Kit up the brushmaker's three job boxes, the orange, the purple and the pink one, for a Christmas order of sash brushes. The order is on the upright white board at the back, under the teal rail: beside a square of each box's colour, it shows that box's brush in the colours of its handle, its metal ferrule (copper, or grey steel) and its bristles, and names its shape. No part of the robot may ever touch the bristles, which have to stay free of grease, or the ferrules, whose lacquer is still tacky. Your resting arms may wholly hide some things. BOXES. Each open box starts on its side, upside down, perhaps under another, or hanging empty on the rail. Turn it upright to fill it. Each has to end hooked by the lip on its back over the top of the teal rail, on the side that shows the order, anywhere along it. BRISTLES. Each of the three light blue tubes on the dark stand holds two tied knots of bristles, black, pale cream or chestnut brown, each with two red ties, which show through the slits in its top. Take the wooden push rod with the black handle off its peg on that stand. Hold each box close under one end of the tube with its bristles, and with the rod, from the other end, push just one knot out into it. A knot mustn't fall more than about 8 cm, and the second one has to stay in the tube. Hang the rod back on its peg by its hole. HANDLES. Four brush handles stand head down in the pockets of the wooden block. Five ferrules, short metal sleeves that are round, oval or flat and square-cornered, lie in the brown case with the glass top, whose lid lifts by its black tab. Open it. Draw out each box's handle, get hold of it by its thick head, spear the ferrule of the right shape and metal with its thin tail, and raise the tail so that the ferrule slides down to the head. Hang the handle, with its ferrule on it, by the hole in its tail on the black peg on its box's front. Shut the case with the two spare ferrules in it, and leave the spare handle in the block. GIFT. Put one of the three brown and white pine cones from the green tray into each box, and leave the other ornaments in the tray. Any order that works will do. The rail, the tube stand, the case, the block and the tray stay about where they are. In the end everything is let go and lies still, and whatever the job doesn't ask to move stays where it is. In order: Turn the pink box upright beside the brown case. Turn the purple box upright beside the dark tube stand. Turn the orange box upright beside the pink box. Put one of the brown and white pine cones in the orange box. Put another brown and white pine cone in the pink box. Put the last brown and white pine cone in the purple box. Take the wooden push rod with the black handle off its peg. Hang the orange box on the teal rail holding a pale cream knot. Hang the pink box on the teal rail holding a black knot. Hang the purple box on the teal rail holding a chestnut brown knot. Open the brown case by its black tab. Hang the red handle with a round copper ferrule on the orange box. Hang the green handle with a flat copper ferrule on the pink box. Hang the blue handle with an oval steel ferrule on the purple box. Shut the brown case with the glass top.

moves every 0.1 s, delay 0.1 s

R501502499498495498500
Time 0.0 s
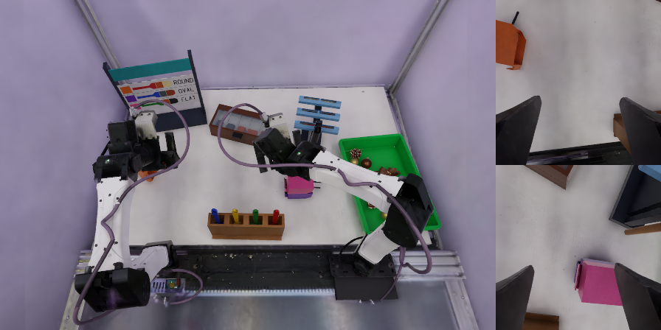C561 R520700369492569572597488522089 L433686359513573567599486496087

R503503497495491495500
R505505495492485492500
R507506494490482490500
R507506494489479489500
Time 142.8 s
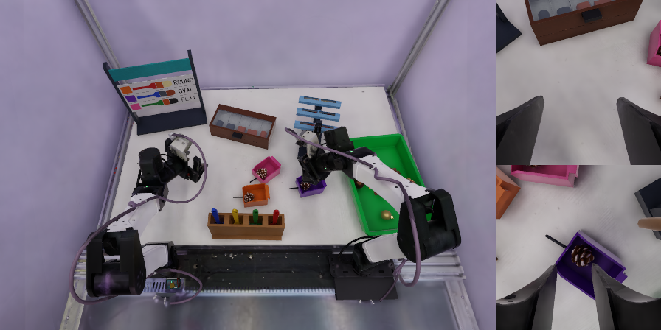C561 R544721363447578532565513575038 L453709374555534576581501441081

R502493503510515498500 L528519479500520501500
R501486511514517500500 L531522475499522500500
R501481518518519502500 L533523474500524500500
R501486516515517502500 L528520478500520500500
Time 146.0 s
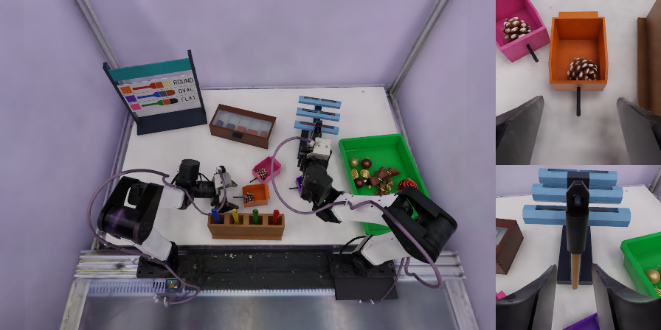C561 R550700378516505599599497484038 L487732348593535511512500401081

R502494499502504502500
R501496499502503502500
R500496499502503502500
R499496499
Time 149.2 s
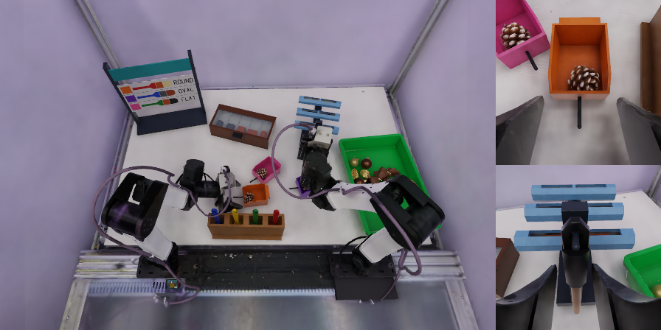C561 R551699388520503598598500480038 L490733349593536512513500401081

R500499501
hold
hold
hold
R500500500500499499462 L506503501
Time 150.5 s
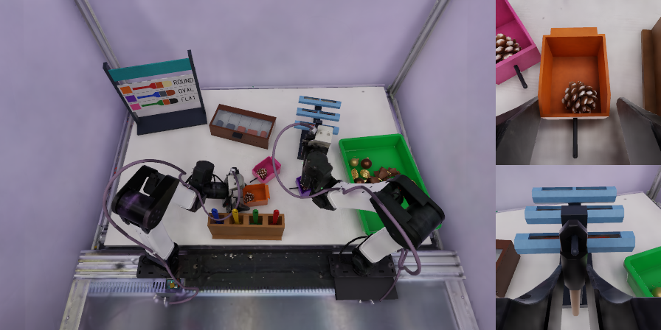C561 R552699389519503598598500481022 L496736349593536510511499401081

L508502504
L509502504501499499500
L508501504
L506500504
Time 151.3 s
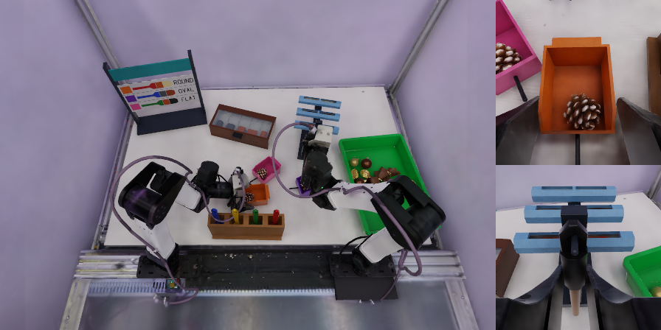C561 R552699389519503598598499481022 L500737350593536511511500401081

hold
hold
hold
hold
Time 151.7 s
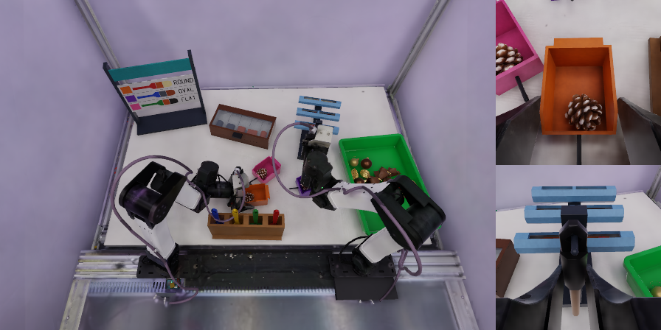C561 R552699389519503598598500481022 L500737350593535511512501401081

hold
hold
R499498494 L499501500500500500460
R498496487 L499501500499500500460
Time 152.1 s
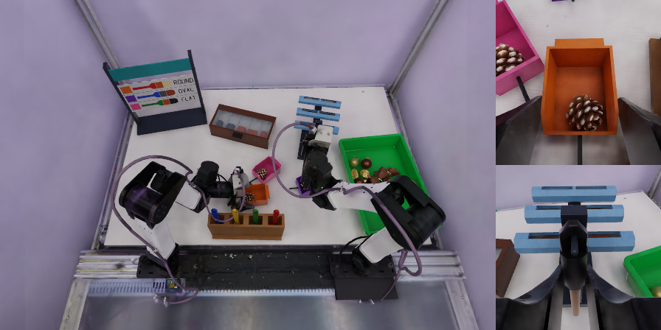C561 R552699388519504598598500481022 L500737350593535511512501401077

R496495480 L499501499499500500460
R495494474 L499501499499500500460
R496494473 L500501499500501500460
R497494474501500502490 L500501499500501500460
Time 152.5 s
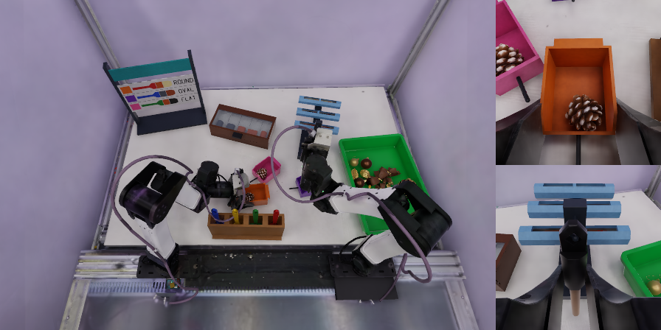C561 R550698384518504598598499482022 L500737350593535512512501401066

R499490479503501509490 L500489499
R503489482505502514490 L500477499
R503484486506503520490 L500463501500500499490
R503481488507502523490 L501452505502500498490
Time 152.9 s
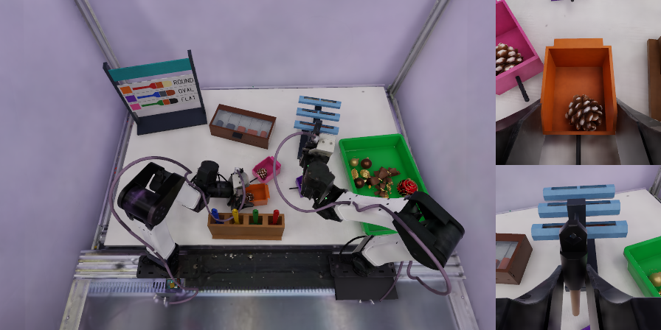C561 R549693378517502599598508483022 L500735350593536511512500401066

R502480492507502523490 L504453517502498497490
R502481495507501521490 L506462525500497498490
R501483497506501519490 L506470531497496498490
R500489498504501514490 L503480523497496499490
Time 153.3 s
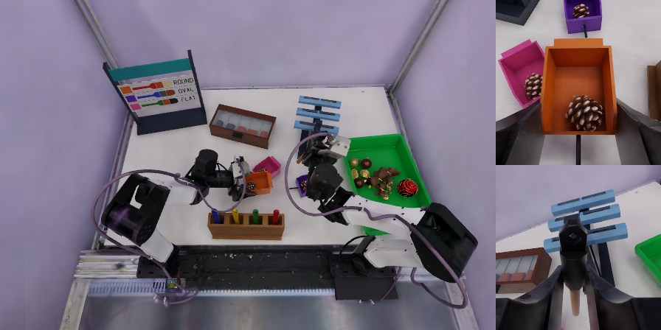C561 R549687376518499598594529483022 L502721356594532514513505401066

R501486500504501514490 L503487527497496500490
R502482502505501515490 L504494530496495501490
R503477504506501517490 L506493541497494501490
R501478504506500515490 L504492536498494500490
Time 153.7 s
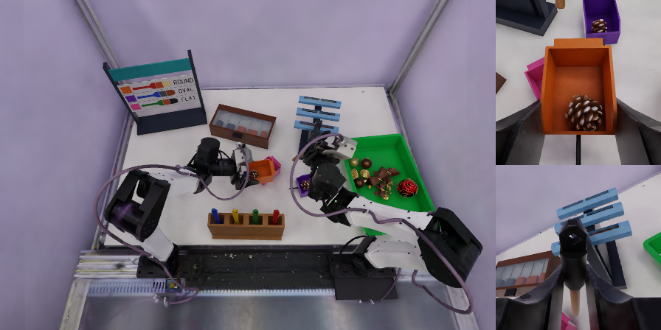C561 R550684375518499598590541484022 L504717365594531517516503401066

R503478506507501515490 L504492537499494501490
R503479508507500515490 L504493538498494501490
R504477509507500516490 L507494546498493501490
R503478508507499514490 L504495538499494501490
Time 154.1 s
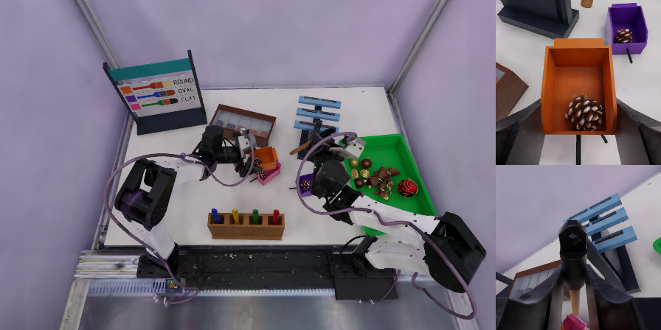C561 R551680376520497598583553484022 L507715376593531520521502402066

R504477509507499515490 L503496537499494501490
R505479511507499516490 L504496538498494501490
R508479514508499517490 L506494546499493501490
R506481512507499514490 L503495538499494501490
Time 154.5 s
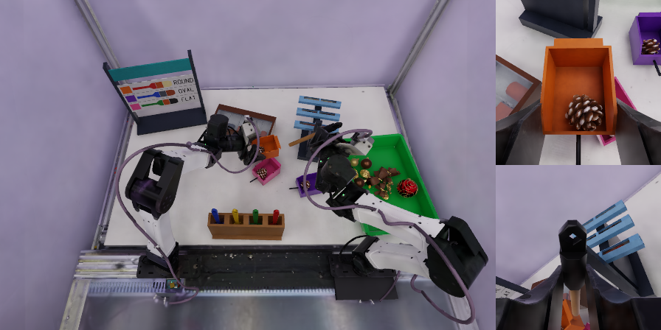C561 R554675379522496597575564486021 L510715388592532524525502403066

R508482513508498515490 L503496537499493501490
R509481515508498515490 L504495538498493501490
R514480517509499517490 L507494546499493501490
R510482514508498514490 L504494538499493501490
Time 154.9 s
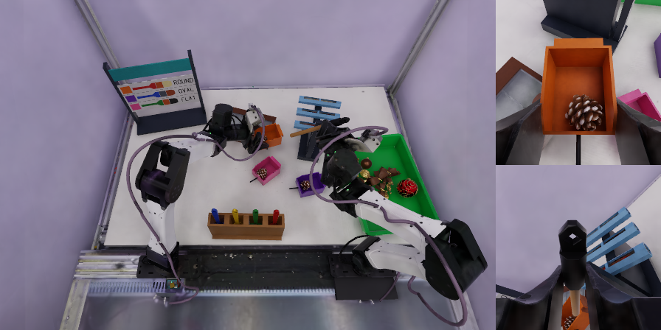C561 R558672383525494597566574487021 L512714400590532529530502404066

R511485515508498515490 L503496537499493501490
R515488518508497515490 L503496538498493501490
R521489521508498517490 L507494546499492501490
R515490518507498514490 L504495538499493501490
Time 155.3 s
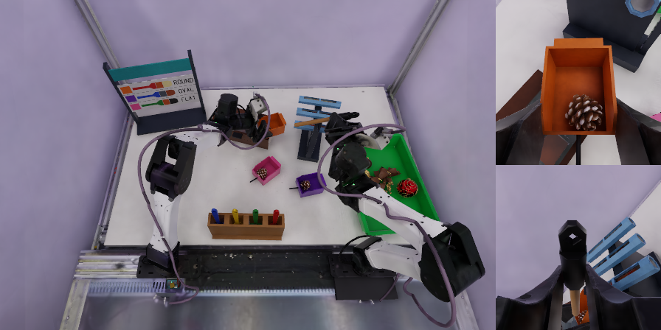C561 R565670387528493596556582490021 L516714412589533533534502406066

R516493518507497514490 L506496536498492501490
R520496519508496515490 L509496536498492501490
R530499523508497516490 L514494543499491501490
R524497518508498513490 L510495531499492501490
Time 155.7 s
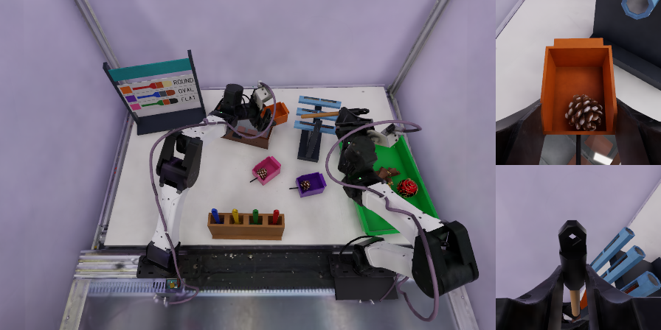C561 R573672392530494595545589491021 L519714424586533538540502408066

R519498516508496512490 L512497518498494501490
R520497515509495512490 L516497506497495502490
R529501517509496513490 L525493505499496501490
R525499513508497510490 L522492502
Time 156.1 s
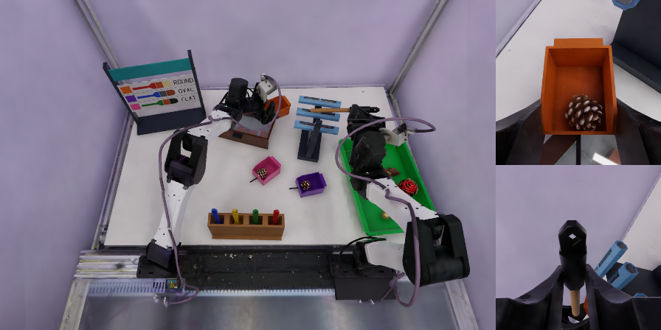C561 R582675398532497595534594492021 L521714431583535543545501411066

R520501512508496509490 L522493498
R520501512509495509490 L520494497
R528505515509495510490 L522492499
R525503511508497508490 L518491499
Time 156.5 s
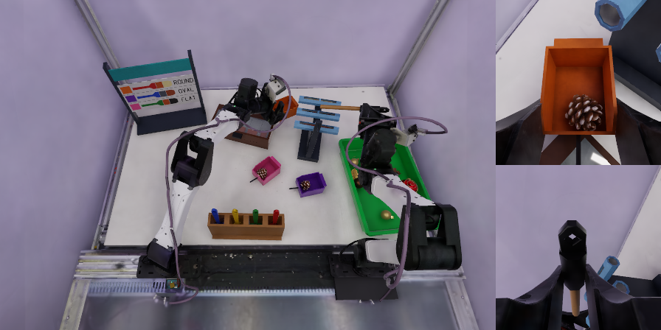C561 R592680402532499595525597493021 L528715430583536543546501411066

R521501511508496508490 L513491499
R520497512510495507490 L505491501
R528501515509495508490 L501490504
R525498512509497506490 L500490504
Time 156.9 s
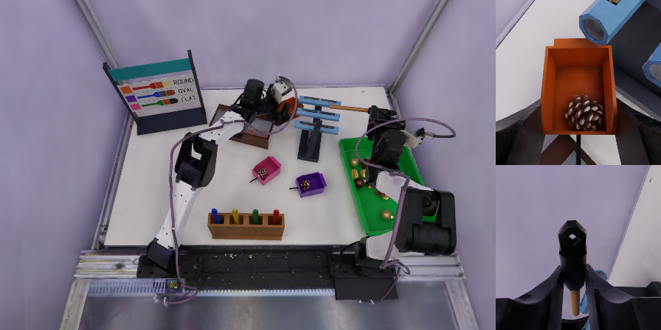C561 R601687405532503595516598492021 L532715429583536543546500411066

R522495513510496505490 L500490504
R520492515511494504490 L500491503
R526497518511494505490 L500492502
R523496514510496503490 L500494501
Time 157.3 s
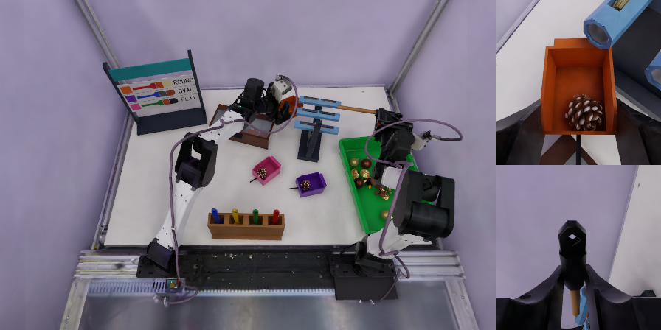C561 R610693408531506595508599491021 L532714430582536544547501412066

R516497513509495502490 L500495501
R509495514510494501490 L501496500
R511495516510494500490 L501496500
R512498513509495500490 L500497500
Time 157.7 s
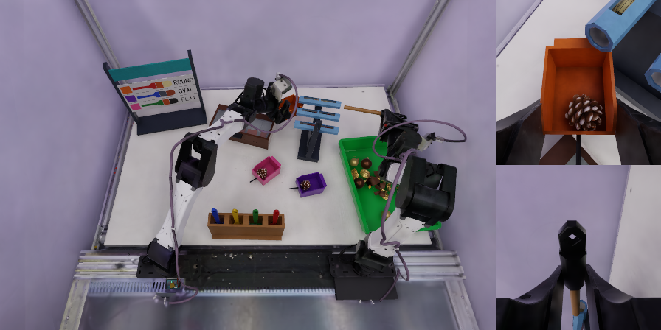C561 R616700412528508596502600492021 L532713430582536544547501412066

R511496510508496499490 L500498500
R506489508509496498490 L500498500
R502486509509496497490 L500498500
R499487508508496497490 L500498500
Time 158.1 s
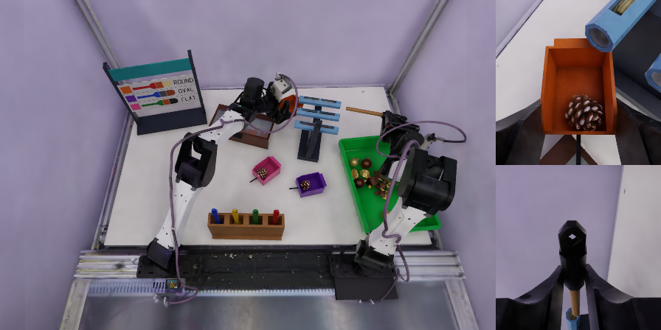C561 R619704415525509596499600492022 L532713430582536544547501412066

R497489508508497497490 L500498500
R497490508507497497490 L500498500
R496491508507497498490 L501498499
R496490508507497497490 L500498500
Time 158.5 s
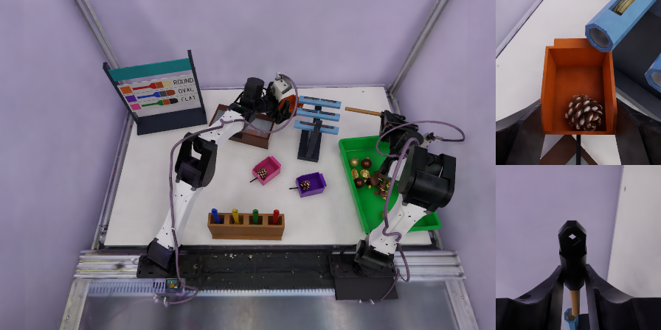C561 R619706416523508597498600492022 L532713430582536544547501412066

R497487507508497497490
R498486505508498497490 L500498500
R498485505508498497490
R499484504508498496490
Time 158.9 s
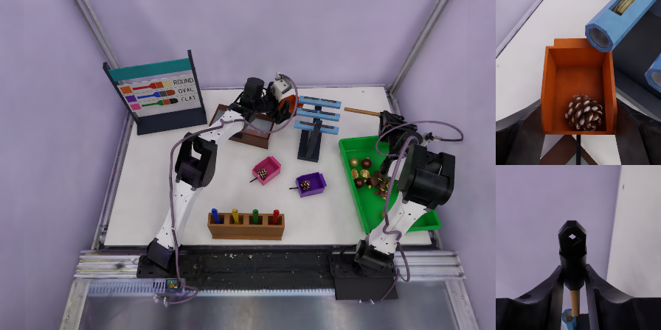C561 R618707417522509597497600492022 L532713430582536544547501412066

R499484504507499496490
R499485504507499496490
R499486503506499497490 L500498500
R499488502505499497490
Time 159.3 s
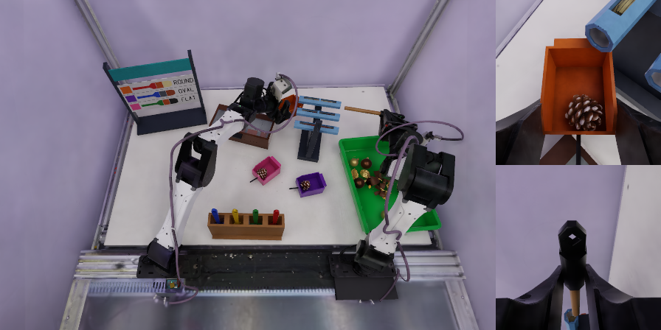C561 R618705417522506597498600495022 L532713430582536544547501412066

R499492501504499498490
R499496500
hold
hold
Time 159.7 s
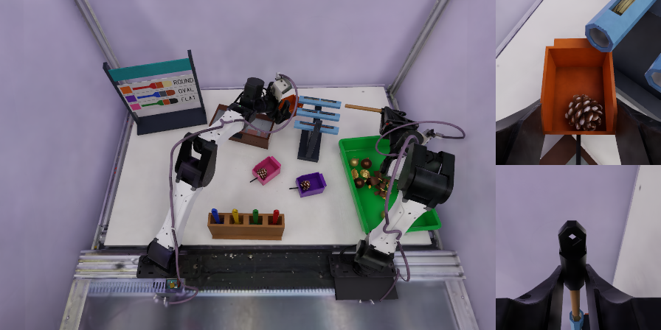C561 R618703418521501598500600499022 L532713430582536544547501412066

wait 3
R500502500
hold
hold
R500502500
hold
R496502500
R493502501
R490502502
R489502502
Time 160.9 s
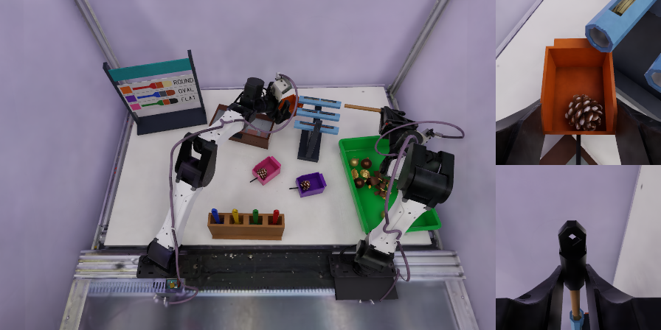C561 R617702418520500598500600500022 L532713430582536544547501412066

R492503500
R494503500
R495503499499503501490
R494503499499503501490
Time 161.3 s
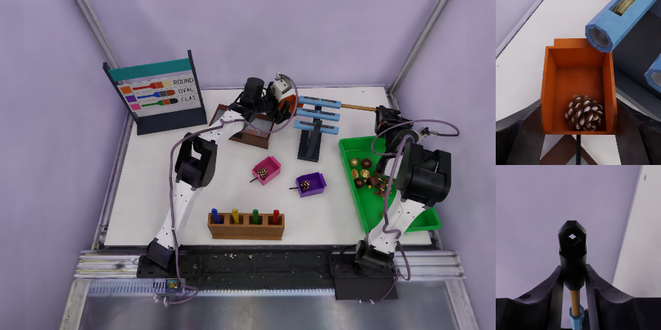C561 R613702419518500598500600500022 L532713430582536544547501412066

R496503498
R499503497
R502503496499503501490
R503503496
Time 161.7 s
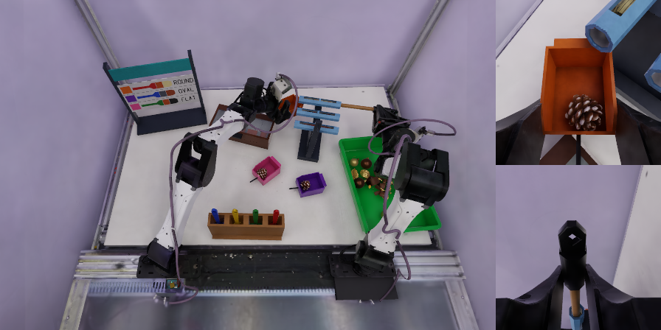C561 R612703420519500598500600500022 L532713430582536544547501412066

R502502496
R501499497
R500498498
R500497499
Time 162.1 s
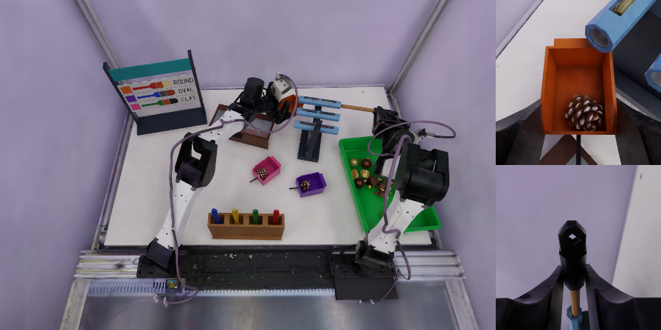C561 R612704419521502598499600498022 L532713430582536544547501412066

R500497499
R500497500
R500497500
R499497500
R499498500
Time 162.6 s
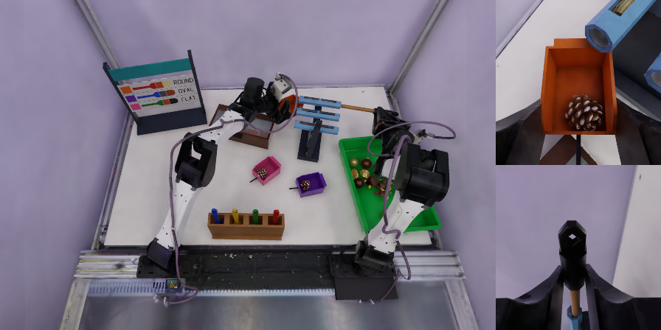C561 R612704419521502598499600498022 L532713430582536544547501412066

hold
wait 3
R490500502
R481500504
R473501506
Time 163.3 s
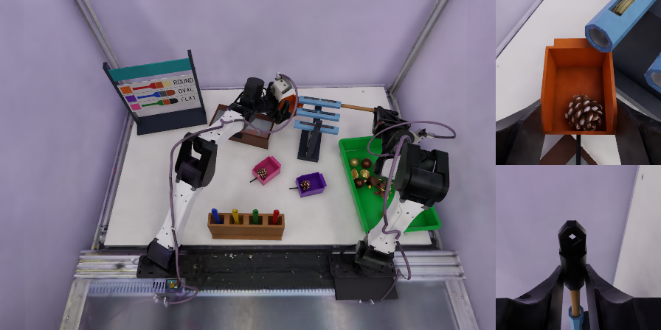C561 R611703419521501598499600499022 L532713430582536544547501412066

R471500506
R474499506
R475499505
R484499503
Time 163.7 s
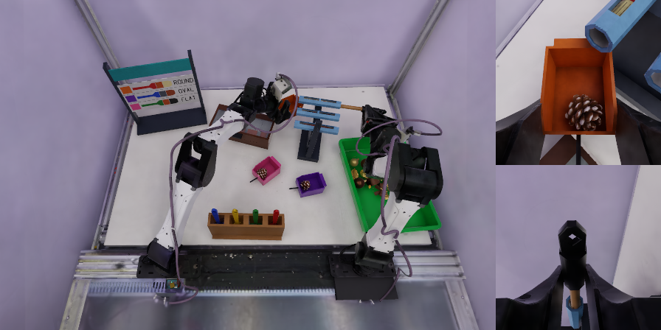C561 R601703421519502598499600498022 L532713430582536544547501412066

R486499503
R489499503
R487499503
R490499503
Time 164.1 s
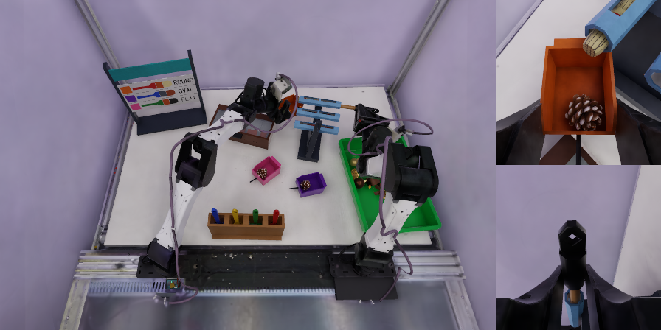C561 R595703422520502598499600498022 L532713430582536544547501412066

R492499503
R494499503
R493499503
R492500503
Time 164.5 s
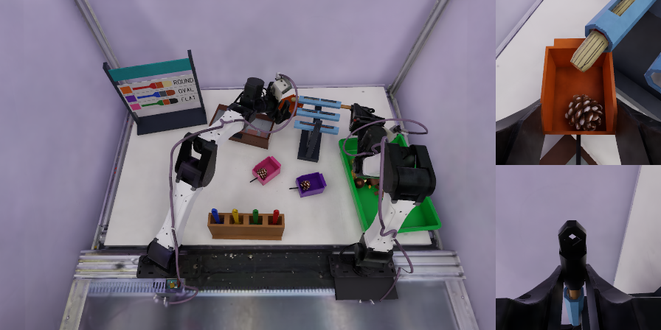C561 R592703422520502598499600498022 L532713430582536544547501412066

R492499504
R491499504
R493500504
R495500504
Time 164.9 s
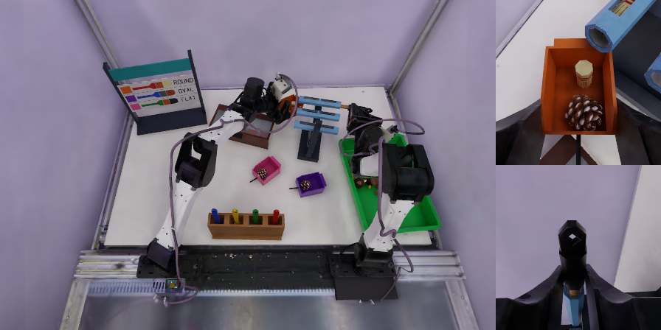C561 R590703423521502598500600499022 L532713430582536544547501412066

R497500504
R498500504
R497500504
R497500504
